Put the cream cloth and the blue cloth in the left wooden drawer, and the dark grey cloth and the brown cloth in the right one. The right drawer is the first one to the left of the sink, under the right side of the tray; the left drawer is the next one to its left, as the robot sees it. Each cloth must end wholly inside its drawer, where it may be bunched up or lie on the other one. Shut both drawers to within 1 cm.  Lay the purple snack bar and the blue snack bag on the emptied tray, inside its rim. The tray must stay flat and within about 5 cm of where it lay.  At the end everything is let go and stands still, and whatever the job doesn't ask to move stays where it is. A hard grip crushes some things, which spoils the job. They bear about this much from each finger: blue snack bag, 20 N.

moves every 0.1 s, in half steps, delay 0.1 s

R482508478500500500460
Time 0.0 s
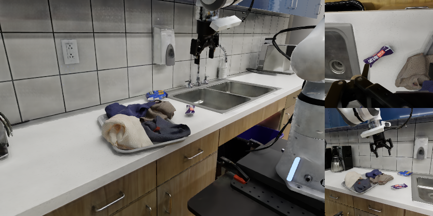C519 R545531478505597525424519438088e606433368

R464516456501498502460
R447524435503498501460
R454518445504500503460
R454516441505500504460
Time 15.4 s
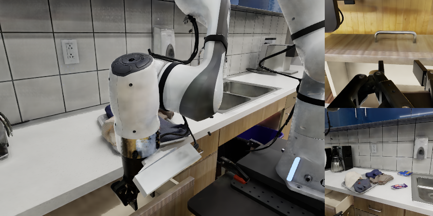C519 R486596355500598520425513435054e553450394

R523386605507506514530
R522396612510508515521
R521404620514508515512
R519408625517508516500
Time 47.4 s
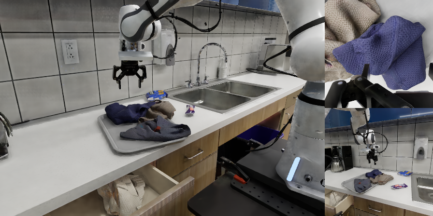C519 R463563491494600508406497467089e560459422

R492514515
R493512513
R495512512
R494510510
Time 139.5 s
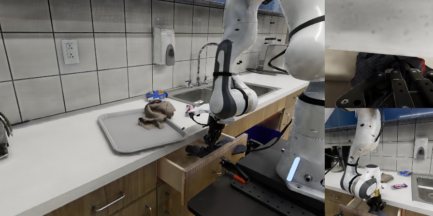C519 R553624460489599513567498574010e574461432

R505518484
R505516484
R504514482
R504514482
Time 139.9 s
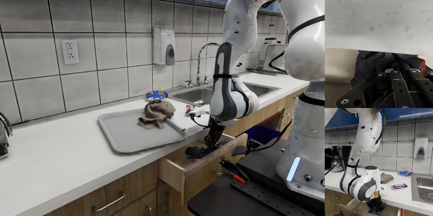C519 R553625460488598514568498574010e574462434

R505512484
R506510486
R508508485
R508506485
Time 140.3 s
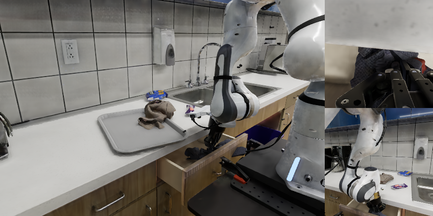C519 R553626459487598515567498575010e575464435

R509506486
R509506486
R509506486
R509498486494498496539
R508492485493498495539
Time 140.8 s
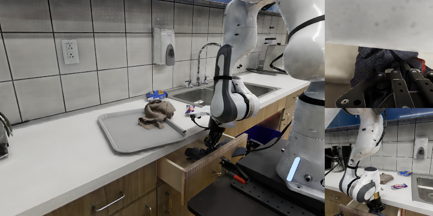C519 R553626459487598515567498575010e575464436

R510484484490498494537
R508474489492498493528
R504456495490498489519
R504442498487498489510
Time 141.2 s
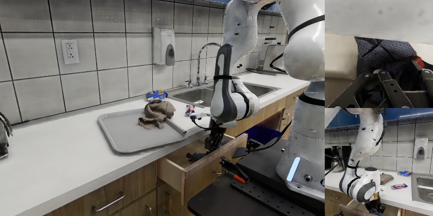C519 R554627457489599511566499575043e575463434

R503420496483494484500e504406399
R504402495481490481500
R502388490478484480500
R502382483476480479500
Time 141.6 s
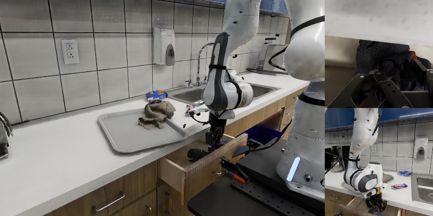C519 R556621457497600502565501576049e576454426

R516384474475474477500e518416365
R526390468473468478500e535430383
R520418478482476487500
R512444489490484494500
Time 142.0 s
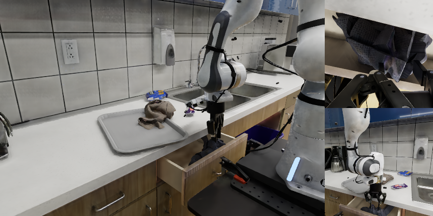C519 R558608453509599488555505583049e576444410

R506466499496492497500
R507478501498494496500
R503480501
R501480502
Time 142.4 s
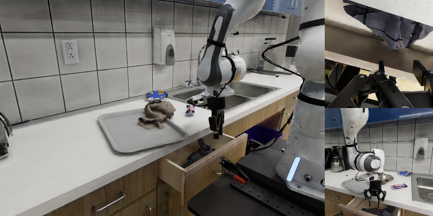C519 R559605451510598485552507585049e578441407

R497480504
R496482505
R497488504
R498494501
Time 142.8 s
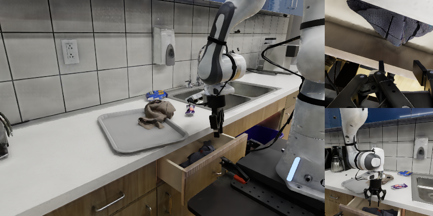C519 R559602452512598486550507587049e579440405

hold
R500504500
R502504499
R502504499
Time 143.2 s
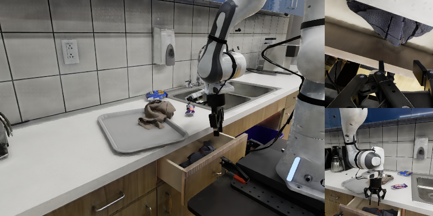C519 R559601452511598486551507586049e580440404

R502504499
R500504500
R500504500
R500504500
R500504500
R500504500
R498504501
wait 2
R497502504
R497502504
R497500504
R497500504497456508536
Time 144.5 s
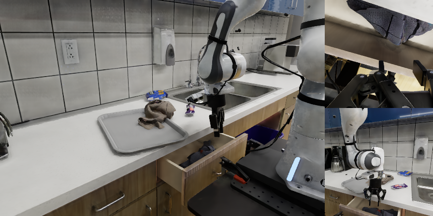C519 R560602451512598485551507586049e579440404

R497500504491410514536
R497500504488374520533
R500500504484358522524
R504500507482350523515
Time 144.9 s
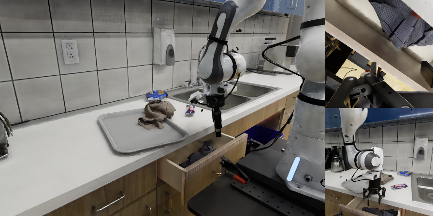C519 R559602451512598486520511597070e580440405

R505498506481348523506
R503498505481346523500
R503498505481346523500
R502498504481346523500
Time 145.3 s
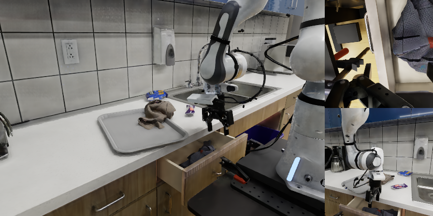C519 R559602451512598486437518576085e582440406

R502498504481346523500
R504498503481346523500
R505498504480344522500
R505498504481344521500
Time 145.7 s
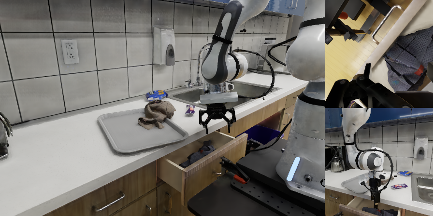C519 R559602451512598486401513507085e583440407

R504498503481344521500
R510524497481390512500
R517552494481434503500
R518576491486468498500
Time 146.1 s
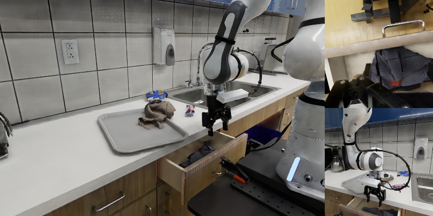C519 R560603451513598486418503443085e585441409

R513592495487484497500
R509600504493490499500
R505604509496494500500
R501604511
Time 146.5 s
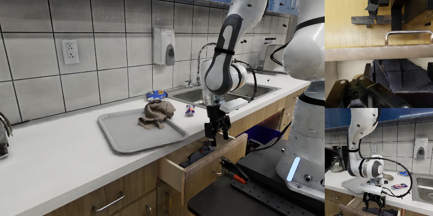C519 R562614449516597482424500435085e581448420

R498604510
R497604513
R496602513
R488580524510500506500e451572545
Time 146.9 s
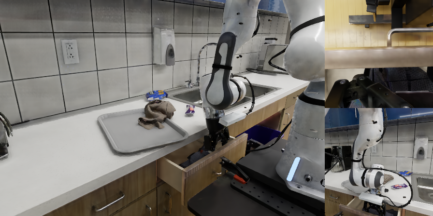C519 R562628449516597481425499434085e575458430

R482558534518500513500
R475532542525500519500
R471514544529502521500
R481502532522502516500
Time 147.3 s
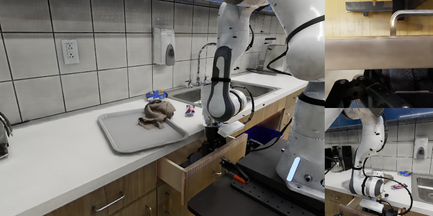C519 R558637453508599489425499434085e570467436

R484498526519500515500
R487496523519500515500
R488496524519500515500
R494496514514500511500
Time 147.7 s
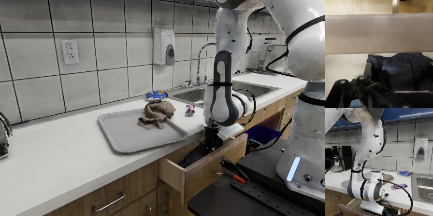C519 R554638458500600500425500434085e567469436

R496498513512502510500
R494496514511502508500
R495496516512502510500
R495496516514502509500
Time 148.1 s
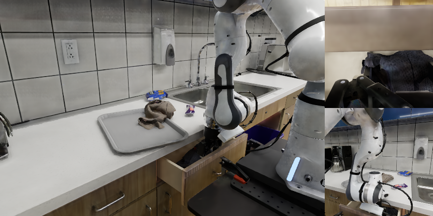C519 R552638460494600506425499434085e565471436

R495496516514502509500
R499498512510502506500
R503498510506502504500
R506498508
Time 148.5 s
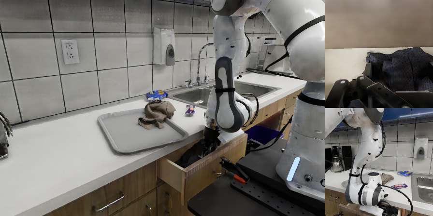C519 R550638461490599510425499433085e564473437

R506496508
R506496508
R508496507
R507496505
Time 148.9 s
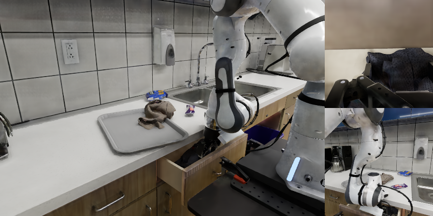C519 R550638461489599511425499434085e564474437

R506498504
R504498500
hold
hold
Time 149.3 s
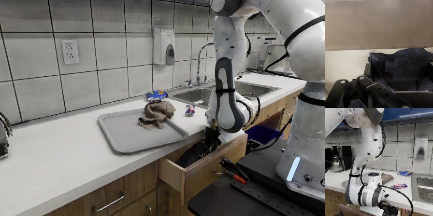C519 R551637462489599512424500435085e564474437

hold
hold
hold
hold
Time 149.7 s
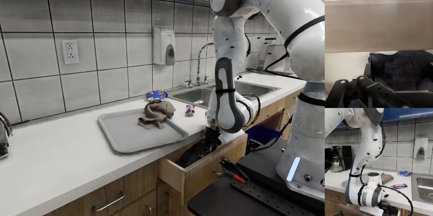C519 R551637462489599512424500435085e563474437

hold
hold
hold
hold
hold
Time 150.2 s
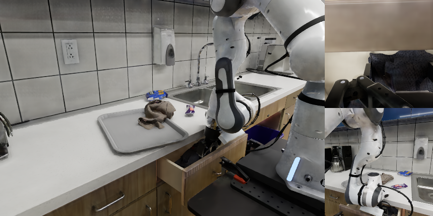C519 R551637462489599512425500434085e563474437

hold
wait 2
R514474484488500490500
R529448469476500479500
R532404466475500477500
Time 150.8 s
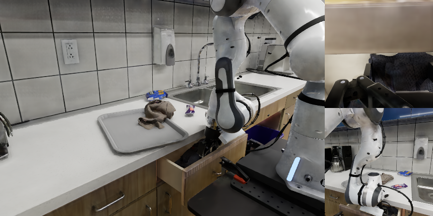C519 R553637461492599510425500434085e565472436

R525360469477500481500
R520332474481500485500
R522318473484500486500
R523362479490498489500
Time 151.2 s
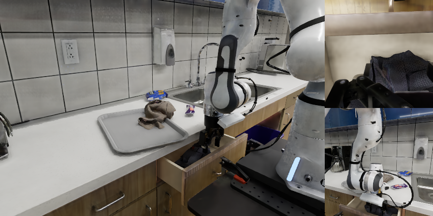C519 R554625458501600499424500435085e574458429

R525364483489498488500
R519364481486498485500
R509348486480498483500
R503332496481498481500
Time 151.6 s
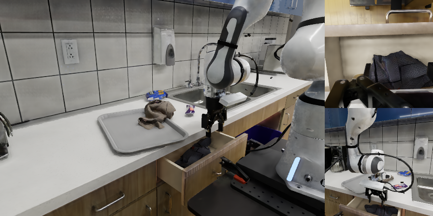C519 R557606456506600492424499434085e586443413

R481336516484494481500
R460348532486490485500
R441386546492482493500
R428422553496474502500
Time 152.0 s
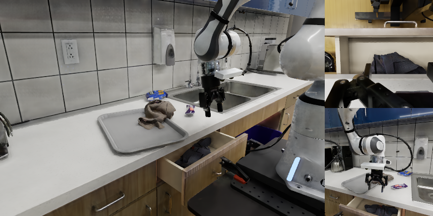C519 R554581458515598484427500432085e589435395

R427452551498472505500
R425472552498472505500
R418484555498472505500
R415490562498472505500
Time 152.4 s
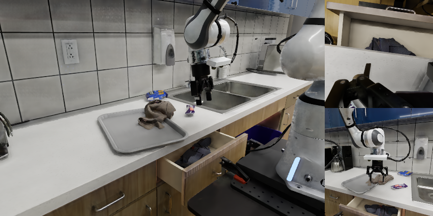C519 R545573464514598488436500423085e588435394

R433496550499478503500
R436498555499478503500
R432498560501476502500
R422494567504472503500
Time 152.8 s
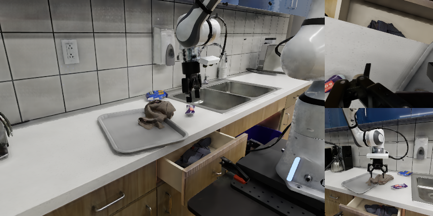C519 R534572471511599490447497415085e586437400

R437496557503478501500
R433498557502478504500
R430498561502476504500
R421496570505472504500
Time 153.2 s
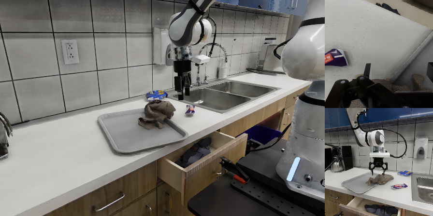C519 R524571477508599493458497409085e583440406

R434498559504480503500
R430498561504478503500
R427498564504476503500
R422498567505474504500
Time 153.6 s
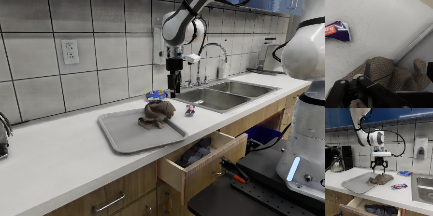C519 R515570484505600496469498405085e581443411

R434498559504480503500
R440500553501482502500
R449500549501484502500
R454500546503486501500
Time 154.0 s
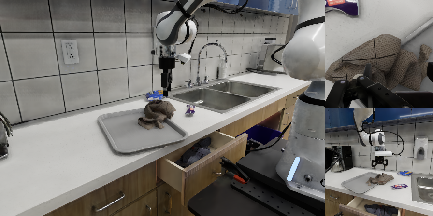C519 R506569491502600499479499402085e578446416

R460500541502488499500
R465500536502488499500
R471500531501490497500
R474498529501492497500
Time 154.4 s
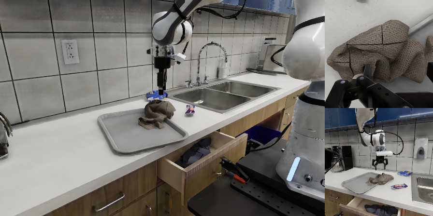C519 R501569495499600500486500401085e576449420

R478498527501494497500
R477498525501494497500
R479498524501494497500
R484500522500494496500
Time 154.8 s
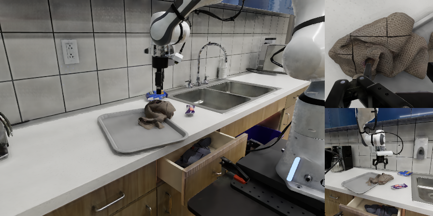C519 R498569497498600501489501401085e575450421

R489500519
R492500515
R494500514
R496500513
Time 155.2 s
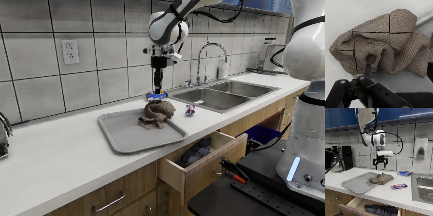C519 R496569498498600501491501400085e575451422

R497500511
R497502508
R498502505
hold
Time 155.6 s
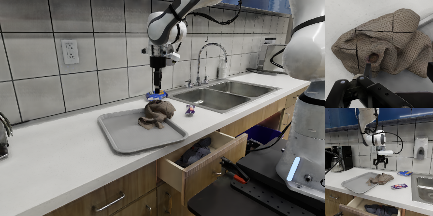C519 R496569499500600501492501400085e574453424

hold
hold
R503498496
R503498496
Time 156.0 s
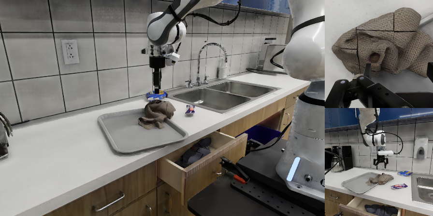C519 R496569500500600501491501400085e574453424

R504498498
R504498498
R504498498
R503498496
R503498496
R503498496
R504498498
R504500498
R504500498
R504500498
R504498498
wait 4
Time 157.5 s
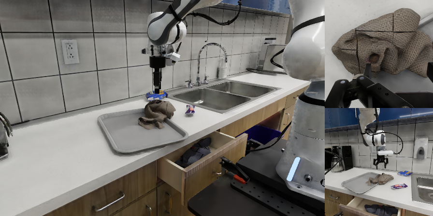C519 R496569499500600500491501400085e574453424

hold
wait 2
R498532501500502500500
R496562500501504502500
R494576501
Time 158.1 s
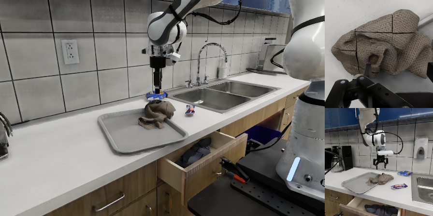C519 R496570499501600500491500400085e574453424

R490596507501504502500
R488606511
R484594513
R482588514
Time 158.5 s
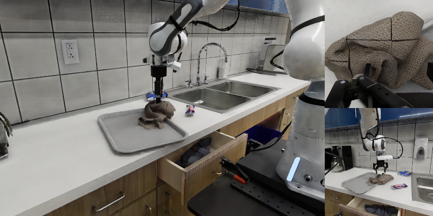C519 R498581497501600500489500401085e573456427

R482576514
R483556515
R484550517
R485552514
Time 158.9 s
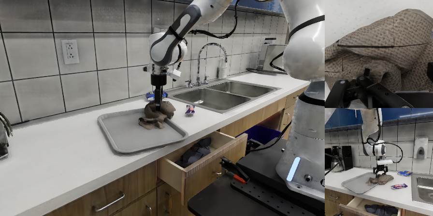C519 R497589497501600500489500401085e571460430

R485560514
R485558514
R486562512
R488566511
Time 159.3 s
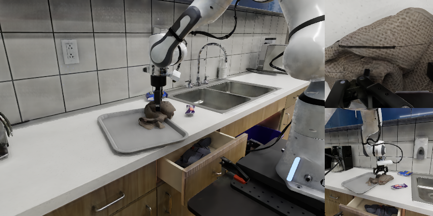C519 R497590498501600501489501401085e571461431

R487570509
R488574508
R488578506
R489578505
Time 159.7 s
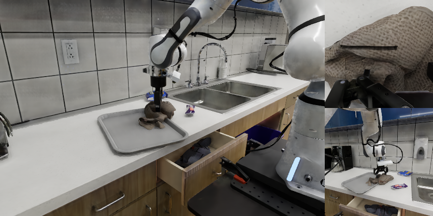C519 R497591499501600502489502401085e571461431

R488576504
R489576501
R489576501
R489574501
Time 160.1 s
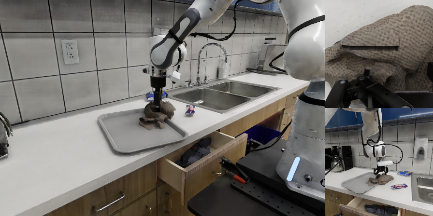C519 R497591499501600502489502401085e570461431

R489574501
R488574499
R488574499
R490574498
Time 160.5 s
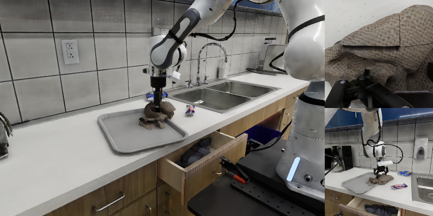C519 R497592499501600502489502401085e570462431

R490574498
R490574498
R490574498496502502460
R490574498496502502460
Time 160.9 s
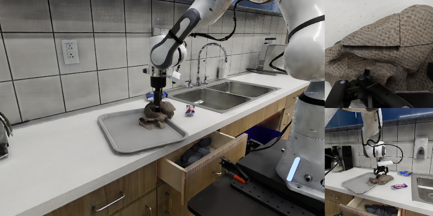C519 R497592500500600503489503401083e570462431

R488574495496502500460
R490580485494500501460
R487586475491500500460
R491592469489500501460e479546529
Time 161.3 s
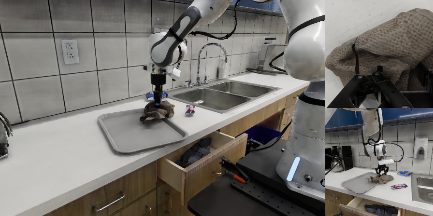C519 R497588503500600505488505401048e571461431

R492596468488500499460
R495600464488500499467
R494602462488500499474e478548532
R492602463488500499476
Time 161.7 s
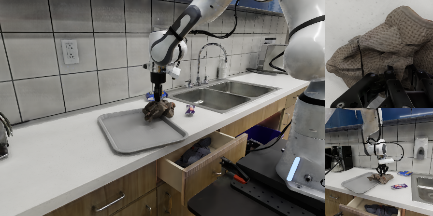C519 R496587504500600506488506401025e571460430

R492598463488500499476
R492598463488500499476
R492598463488500499490
R492598463488500499490
